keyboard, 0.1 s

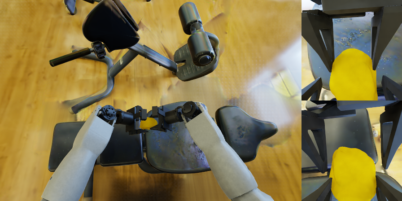R 33 756 262, -76 65 -3, 0 4 100, 56. L 2 755 261, 76 64 5, 2 6 -100, 82. Base. Camera 860, 3 89 45, 100 -4 0

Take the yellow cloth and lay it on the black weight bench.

R> x6 L> a3 r3 s2
